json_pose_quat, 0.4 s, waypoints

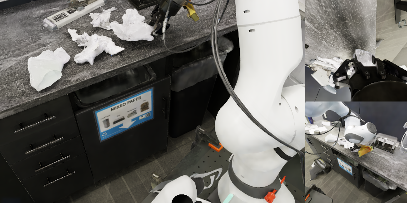R 626 -266 65, 34 43 -83, -81 58 -3, 56. Camera -95 453 812, 46 -47 -75, -71 -70 0
{"arm": {"position": [0.626, -0.266, 0.065], "rotation": [0.261, -0.441, 0.850, 0.120], "gripper": 0.056}}

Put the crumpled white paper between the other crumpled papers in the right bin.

{"arm": {"position": [0.607, -0.261, 0.085], "rotation": [0.249, -0.442, 0.852, 0.132], "gripper": 0.016}}
